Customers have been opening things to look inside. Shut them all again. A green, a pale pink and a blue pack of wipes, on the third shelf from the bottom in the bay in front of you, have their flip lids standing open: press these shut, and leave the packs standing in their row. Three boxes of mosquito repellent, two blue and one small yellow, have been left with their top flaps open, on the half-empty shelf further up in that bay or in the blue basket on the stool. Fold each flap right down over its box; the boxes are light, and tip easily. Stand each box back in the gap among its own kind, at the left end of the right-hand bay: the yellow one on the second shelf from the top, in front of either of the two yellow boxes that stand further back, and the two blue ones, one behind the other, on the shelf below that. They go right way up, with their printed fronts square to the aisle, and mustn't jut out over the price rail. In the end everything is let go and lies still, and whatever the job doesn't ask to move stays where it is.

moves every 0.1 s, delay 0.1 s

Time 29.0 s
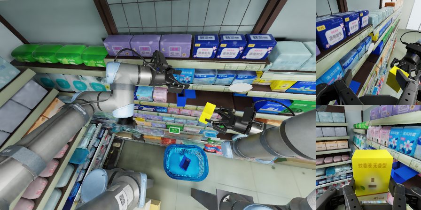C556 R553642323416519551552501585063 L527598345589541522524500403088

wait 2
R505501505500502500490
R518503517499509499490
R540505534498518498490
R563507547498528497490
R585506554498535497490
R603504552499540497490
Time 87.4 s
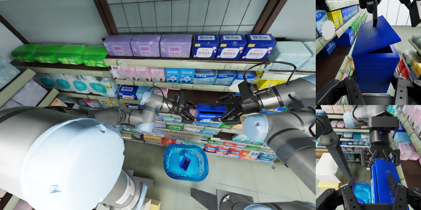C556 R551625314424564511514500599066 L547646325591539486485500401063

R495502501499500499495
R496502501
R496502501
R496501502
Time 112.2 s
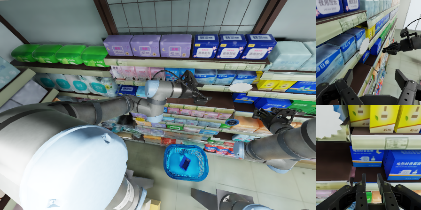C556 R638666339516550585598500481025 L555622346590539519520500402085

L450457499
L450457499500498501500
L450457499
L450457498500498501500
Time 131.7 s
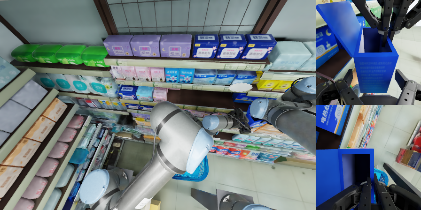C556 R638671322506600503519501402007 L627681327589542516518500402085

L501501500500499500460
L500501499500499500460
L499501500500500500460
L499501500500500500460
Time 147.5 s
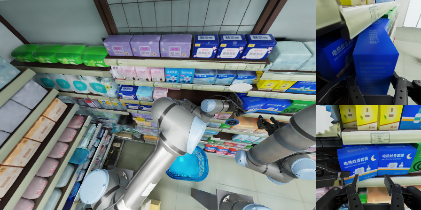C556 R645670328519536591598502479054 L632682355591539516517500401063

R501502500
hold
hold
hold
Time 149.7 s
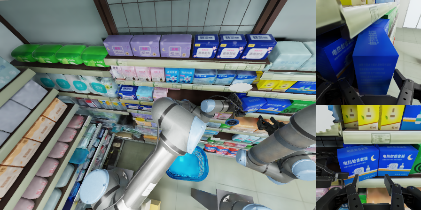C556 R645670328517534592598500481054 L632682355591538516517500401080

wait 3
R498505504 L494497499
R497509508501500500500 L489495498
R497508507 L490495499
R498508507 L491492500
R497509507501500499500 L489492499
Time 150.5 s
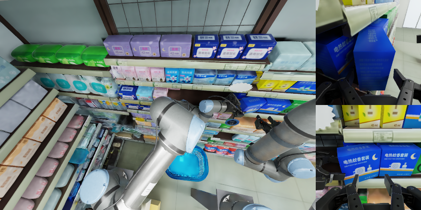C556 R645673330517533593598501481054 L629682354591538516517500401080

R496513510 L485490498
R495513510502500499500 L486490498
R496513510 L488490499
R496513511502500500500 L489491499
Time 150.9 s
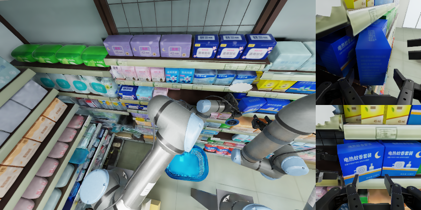C556 R643677334518532593598500481054 L625680353591538516517500401080

R497508507 L493493500
R497508507 L493493500
R497509507501501500500 L493493500
R496513510 L490492499
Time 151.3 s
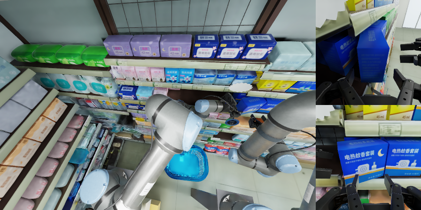C556 R642680336518530594598500481054 L622679353591538516517500401080

R495513510502500500500 L491492499
R497508507 L494493499
R497508507 L494493500
R497509508501500500500 L493493499
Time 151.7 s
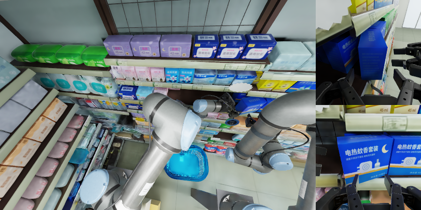C556 R641684339518529594598500481054 L619677352591538516517500401080

R497512511 L491492499
R497510511502501500500 L491492499
R498507512 L491492499
R499506512 L490492499
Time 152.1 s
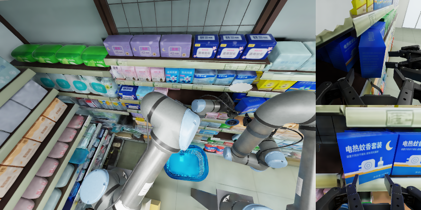C556 R640688343518527594598500481054 L617676352591538516517500401080

R501504513 L490492499501500500505
R501503513 L490492500501500500505
R501501514 L491492499501500500505
R501500514 L491492499
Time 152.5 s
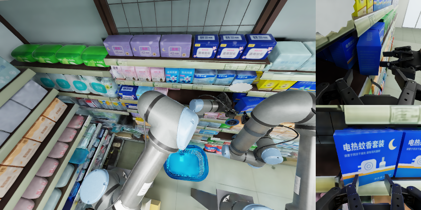C556 R641689347519527595598500481054 L613674351591539516517500401085

R502499515 L491492499
R502499515 L491492499
R502498515 L491492499
R501498515 L491492499
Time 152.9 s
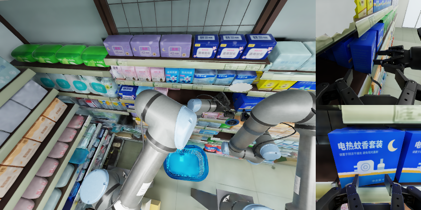C556 R641690352519527594598500481054 L610673351591539516517500401085

R501498510 L490492499
R500498505 L490492499
R499494497499500500510 L491491499
R499490493498500500510 L492490499
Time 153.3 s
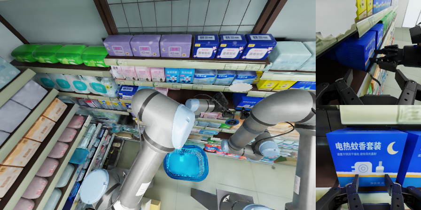C556 R641689355519527594598500481054 L607671350591539516517500401085

R498487489497500500509 L492489499
R498487489497500500500 L492489499
R498487489497500501500 L492489499
R498487490497500501500 L493490499
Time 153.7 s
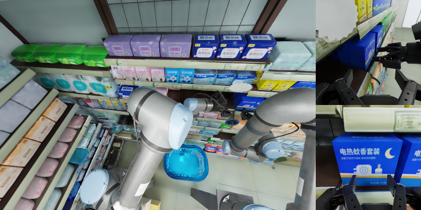C556 R641685352519530594598500481064 L604668349591538516517500401085

R499489491 L494491499
R497478485493500501512 L484479498
R496467479489500502512 L473467495
R495456473485500503523 L465456494
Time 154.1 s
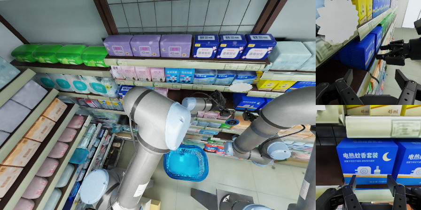C556 R640680347518536591598500481070 L600664349591539516517500401085

R495457474485500503512 L466457493
R497472483490500502511 L478471496
R499486492496500500500 L490486498
L499498501
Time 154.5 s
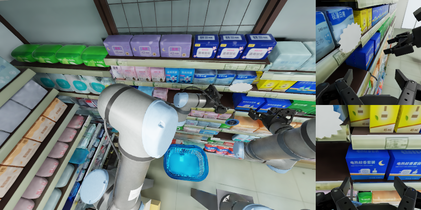C556 R638667339517551585598500481087 L590651347591538516517500401085

hold
hold
hold
hold
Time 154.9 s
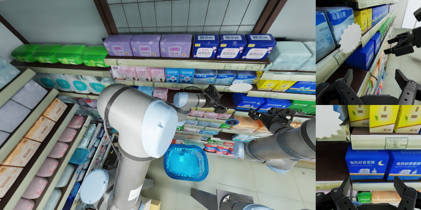C556 R638666339517550585598500481087 L590651347591538516517501401085

hold
hold
hold
hold
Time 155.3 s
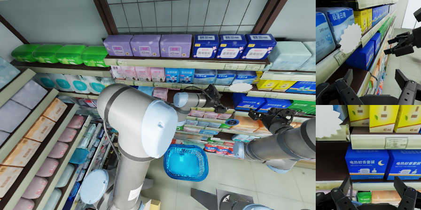C556 R639667339517550585598500481087 L590651347591538516517501401085

hold
hold
hold
hold
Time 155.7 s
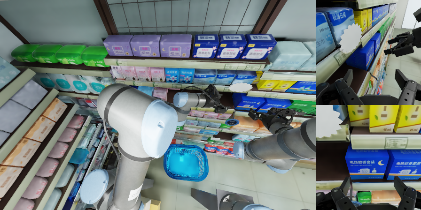C556 R639667339517550585598500481087 L590651347591538516517501401085

hold
hold
hold
hold
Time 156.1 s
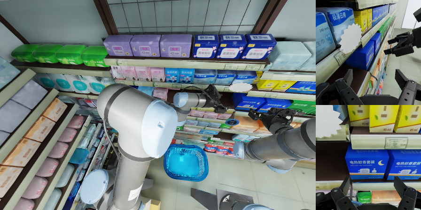C556 R639667339517550585598500481087 L590651347591538516517501401085

done
